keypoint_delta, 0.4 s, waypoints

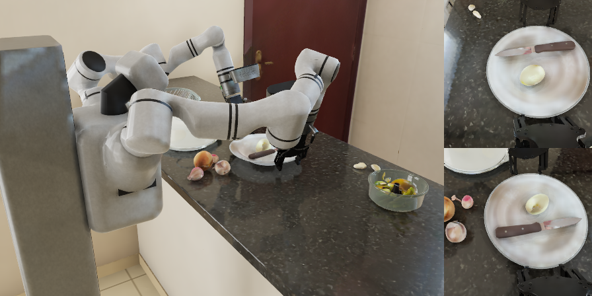R 186 494 1041, -10 91 39, 90 -9 43, 56. L 74 495 1240, 29 92 -27, -83 10 -54, 56. Camera 523, 0 40 92, 100 0 0

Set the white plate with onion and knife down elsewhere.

R505496494497501498507499502 L496496508495500497505500503
